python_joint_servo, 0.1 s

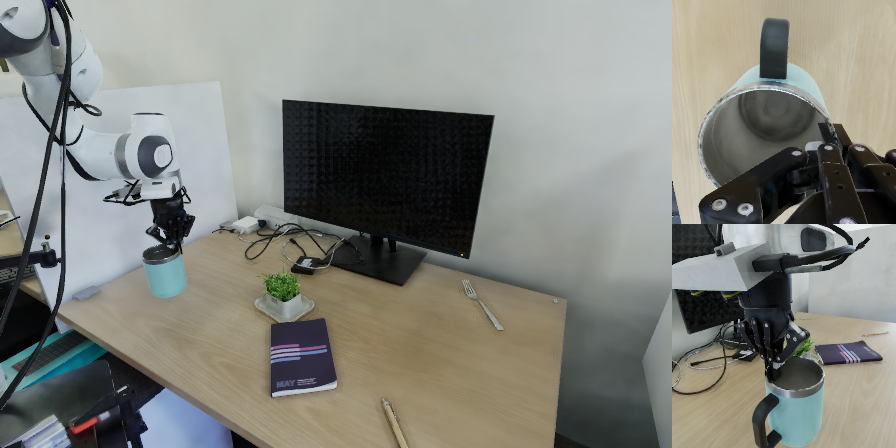R joints 41 23 7 -118 -5 141 119, 396 437 153, 0 -1 -100, 93 36 -1, 6. Camera 218 -519 620, 54 74 -41, 81 -59 -1
arm.servo_j([0.712, 0.409, 0.124, -2.064, -0.095, 2.454, 2.082])
arm.gripper.move(0.006)

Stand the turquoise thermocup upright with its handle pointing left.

arm.servo_j([0.796, 0.514, 0.067, -1.901, -0.058, 2.408, 2.434])
arm.gripper.move(0.000)
